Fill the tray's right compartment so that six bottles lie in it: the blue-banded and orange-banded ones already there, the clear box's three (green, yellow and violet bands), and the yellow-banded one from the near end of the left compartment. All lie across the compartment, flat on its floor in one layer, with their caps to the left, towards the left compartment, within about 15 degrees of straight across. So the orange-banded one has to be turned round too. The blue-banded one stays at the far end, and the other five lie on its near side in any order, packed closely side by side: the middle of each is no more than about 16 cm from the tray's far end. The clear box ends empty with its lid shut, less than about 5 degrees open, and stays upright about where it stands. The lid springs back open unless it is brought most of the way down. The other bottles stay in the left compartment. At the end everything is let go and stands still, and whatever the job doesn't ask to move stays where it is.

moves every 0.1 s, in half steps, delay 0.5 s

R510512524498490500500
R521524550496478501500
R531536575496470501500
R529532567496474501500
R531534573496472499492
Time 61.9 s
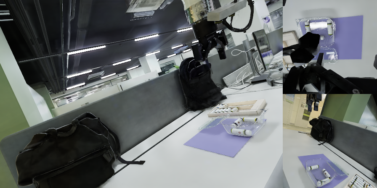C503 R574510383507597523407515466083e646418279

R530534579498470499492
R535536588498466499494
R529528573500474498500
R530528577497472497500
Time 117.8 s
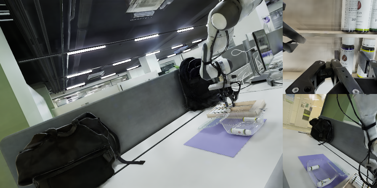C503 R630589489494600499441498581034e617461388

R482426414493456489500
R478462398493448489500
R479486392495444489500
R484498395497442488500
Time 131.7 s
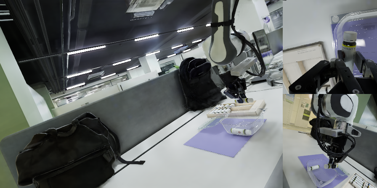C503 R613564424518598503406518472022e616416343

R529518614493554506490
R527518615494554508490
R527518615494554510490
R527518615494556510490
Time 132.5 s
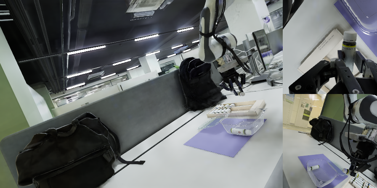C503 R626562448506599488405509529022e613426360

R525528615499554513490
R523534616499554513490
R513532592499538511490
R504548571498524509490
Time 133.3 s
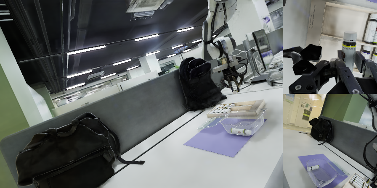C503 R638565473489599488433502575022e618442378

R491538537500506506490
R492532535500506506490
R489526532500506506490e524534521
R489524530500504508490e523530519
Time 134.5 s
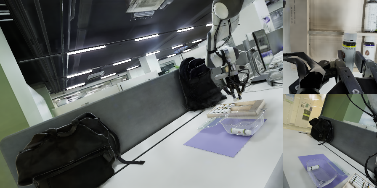C503 R638580477484598486441502580022e621454386

R496510524
R499508519
R499504511
R497502505
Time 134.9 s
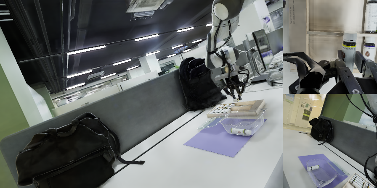C503 R638580478484598486440502580022e622455387

R496498501
R498496499
R500496498
R499498496
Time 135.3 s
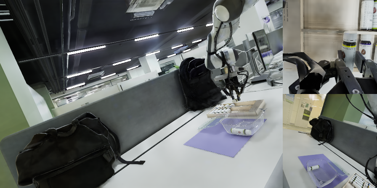C503 R638581480483598487441500580022e623457388

R499498496
R499498496
R499498496
R499498496
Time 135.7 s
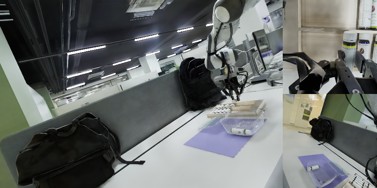C503 R637582481483598488441500581022e623458388

R499498496
R499508496
R499520496
R499530496
R499540496
R502536501
R508528506
R511518510
R512512515
R510518516509498494490
R506526515513498486490
R502534508520498474490
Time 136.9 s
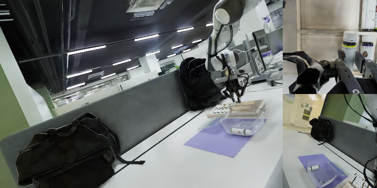C503 R637586480483598487441501581022e623459389

R498538499525498467490
R494528500517498471490
R492512500510498481490
R493502504503498489490
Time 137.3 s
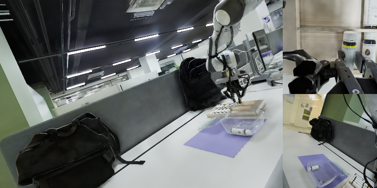C503 R639587481485598489442500581022e621460389

R498502507500500494490
R500502508
R497502513
R494502518499498494490
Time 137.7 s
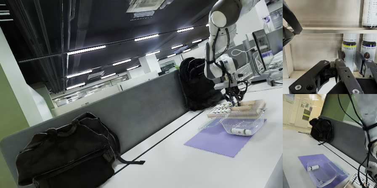C503 R636592483496600500441498581022e616460388

R493504520499496494490
R496506516499496494490
R500508508497496495490
R503506503497496495490
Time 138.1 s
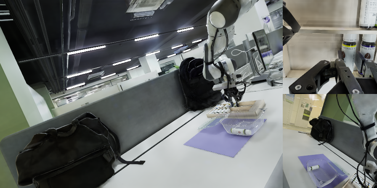C503 R635591484497600500442498582022e614460388

R505506503497496495490
R505504503497496495490
R505504503497496495490
R504504501497498495490
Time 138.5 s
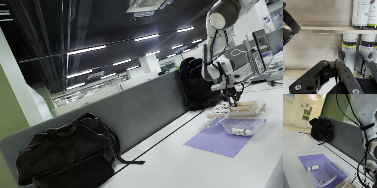C503 R634591486497600501442497582022e614461388

R504502501
hold
hold
R502502500
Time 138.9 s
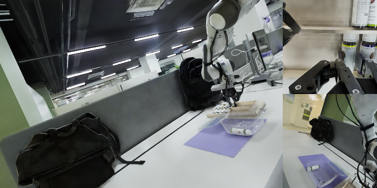C503 R634591486498600501441498581022e614462388

hold
R502504500500500500514
R502504500500500500511
R502502500500500500511
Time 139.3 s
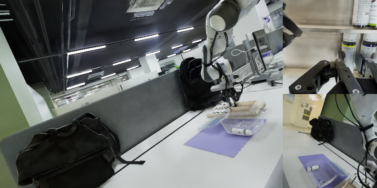C503 R634592487500600500441500581022e613463388

hold
R498496500
R498494500
R498478499
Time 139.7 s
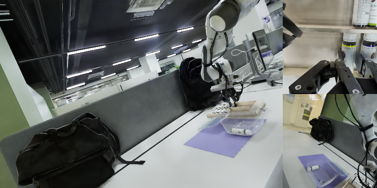C503 R634592487500600500441500581026e613463388

R500462498
R499434496
R496408493
R486376477499494504500
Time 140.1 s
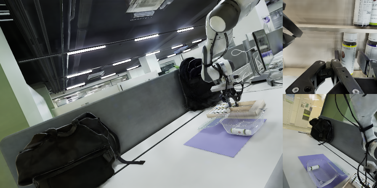C503 R634592487500600500441500581034e613463388

R476354461500488506500
R461376429500476508500
R451406403501464510500
R451442395501462510500
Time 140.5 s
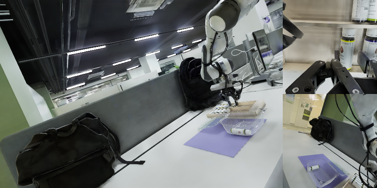C503 R635587488502600500441501581034e613460387

R450470385502458510500
R448486385504454509500
R453492396504458509500
R451492395506456509500
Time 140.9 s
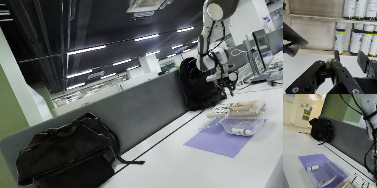C503 R632569487501600501435499576034e612450381

R448488393507454511500
R453486403506458509500
R452486399506456509500
R449484395507454511500e535432433
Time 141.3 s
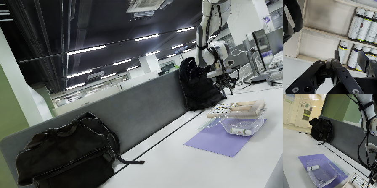C503 R626567475498600501422498562034e611440374

R455486404506458509500e534440440
R454484400507456511500
R456484398507454511500
R462482408507458511500
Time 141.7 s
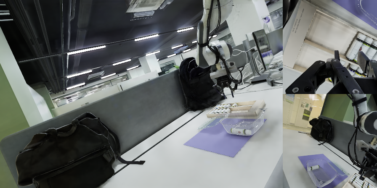C503 R620568464495600501412495547034e612433368

R461482405507456511500
R458482401507454511500
R463484410507460511500
R461484405505458511500
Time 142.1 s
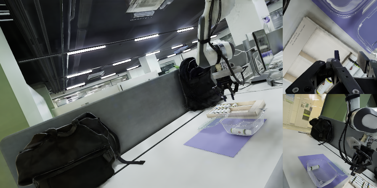C503 R612569453492600500404492529034e614428363

R458486401505456511500
R463486412507460511500
R462486408507458511500
R459486405505456511500
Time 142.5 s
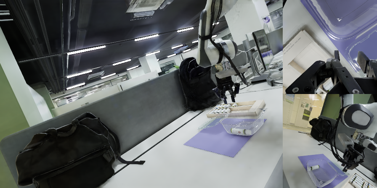C503 R606569442489599498401489509034e616424358

R466484414505462511500
R463488410505460511500
R462492406505458511500
R468496413507460511500
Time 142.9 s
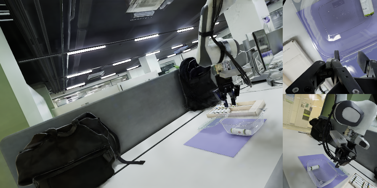C503 R600569432487599495401486490034e617421353

R476512428506468509500
R483524442506478507500
R491532455506482507500
R493536465507486504500
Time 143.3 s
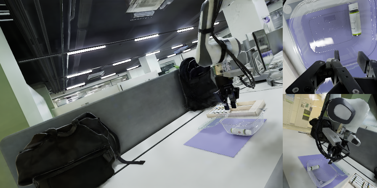C503 R593569421484598491406482472034e617419350

R497536472507488502500
R500532477507490502500
R503526481505490503500
R506520482505492503500
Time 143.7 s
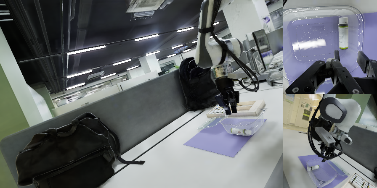C503 R588572413482598488411479460034e616419349

R507518488505494503500
R508518492507496502500
R509520494507496502500
R509516496506496500500
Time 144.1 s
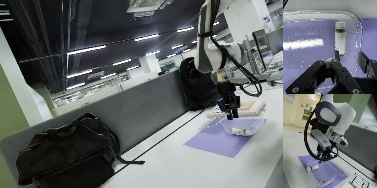C503 R587576411482598488412479457034e614420351

R509510496504496501500
R508504498504496501500
R506500499505496503500
R506500499507496502500
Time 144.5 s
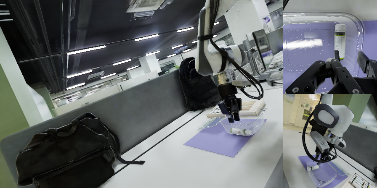C503 R586579409482598488413478456034e613421353

R508500498505496503500
R507500496
R509500494
R506500492
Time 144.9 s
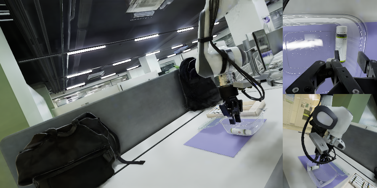C503 R587581409482598488413479456034e613422354

R504500493
R500498494
R499496496
R498494499
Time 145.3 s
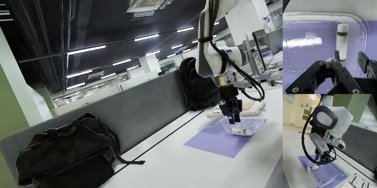C503 R587581410481598489414478455034e613422354

R500494500
R500494500
R498512500502498500500
R498526500
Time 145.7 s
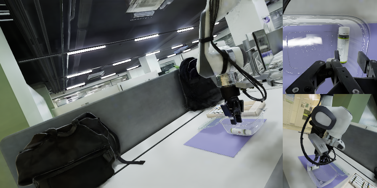C503 R588581409481598489414478454034e613422354

R500536498500496500500
R500544498
R502544501
R501542506
R499538511
R495536514
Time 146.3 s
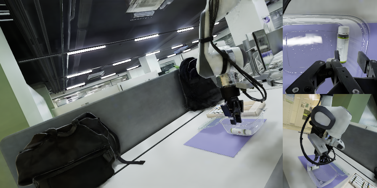C503 R587582408481598490414479453034e613423355

R495530514
R495532514
R495532514
R495528514
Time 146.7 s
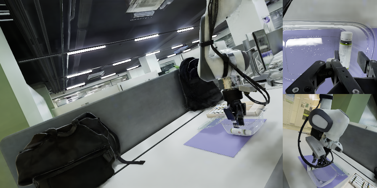C503 R588586407482598490415479453034e612424357

R493524514
R493520514
R493518514
R495518514
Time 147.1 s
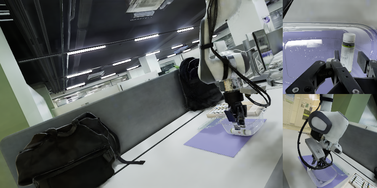C503 R588588407482598490415479453034e612426359

R495516512500500500467
R495516512500500500467
R498512507500500500470
R501510504500500500478
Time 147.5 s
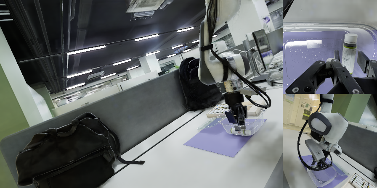C503 R588589407482598490415479453034e612427360

R500510502500500498478
R500510502500500498478
R500510502
R500510502
